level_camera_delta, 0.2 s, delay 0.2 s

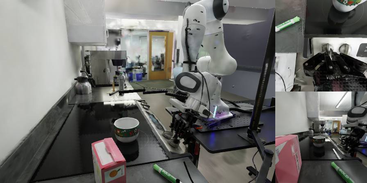R 185 409 629, -45 89 -11, -22 1 98, 15. Camera 418, 0 25 97, 100 0 0

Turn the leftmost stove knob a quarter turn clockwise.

R498500500494514500485
